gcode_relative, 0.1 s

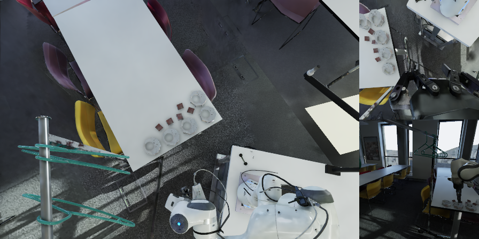R 391 73 310, -12 -20 -97, -55 83 -10, 73. Camera 469 -36 1442, 6 -25 -97, -98 -22 0

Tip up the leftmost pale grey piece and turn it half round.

G91 G1 X15.9 Y-13.7 Z-16.2 A1.1 B0.1 C3.1 S72.9
